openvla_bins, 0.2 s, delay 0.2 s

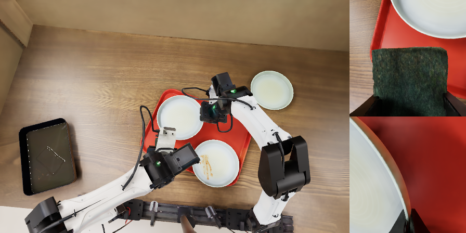R 109 9 894, -38 28 88, 92 18 34, 3. L -43 118 781, -8 -16 98, 99 12 10, 45. Camera 924, 1 -31 -95

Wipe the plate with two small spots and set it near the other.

128 128 128 128 128 128 0 128 132 123 129 126 125 94
